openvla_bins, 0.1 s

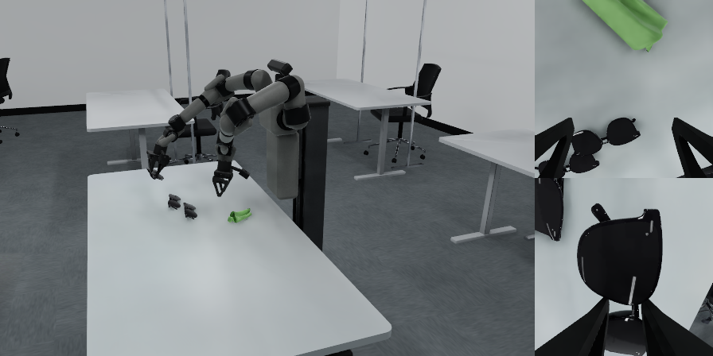R -519 -26 2165, -29 93 21, -85 -15 -50, 29. L -193 57 1966, -14 97 19, -6 19 -98, 89. Base. Camera 840, 0 -94 -34

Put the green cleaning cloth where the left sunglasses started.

128 128 128 128 128 128 69 133 129 126 132 115 121 254 128 128 128
